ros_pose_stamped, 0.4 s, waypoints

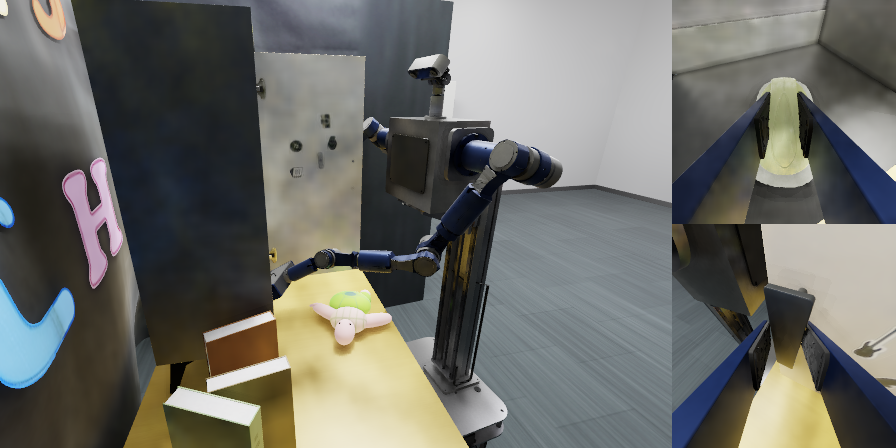R 207 -224 554, -29 78 -55, 94 35 0, 29. L 634 -23 189, 72 -46 -53, -54 -84 0, 20. Camera 673 926 768, -32 -88 -34, -94 34 0
right_pose: {position: {x: 0.2065, y: -0.2237, z: 0.5535}, orientation: {x: -0.503, y: -0.723, z: -0.272, w: 0.389}}
right_gripper: {position: 0.0293}
left_pose: {position: {x: 0.6338, y: -0.0227, z: 0.1892}, orientation: {x: 0.840, y: -0.243, z: 0.465, w: 0.137}}
left_gripper: {position: 0.0198}

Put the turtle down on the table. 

right_pose: {position: {x: 0.2052, y: -0.2251, z: 0.5515}, orientation: {x: -0.498, y: -0.727, z: -0.270, w: 0.387}}
right_gripper: {position: 0.0238}
left_pose: {position: {x: 0.6467, y: -0.0308, z: 0.1861}, orientation: {x: 0.838, y: -0.244, z: 0.468, w: 0.138}}
left_gripper: {position: 0.0463}
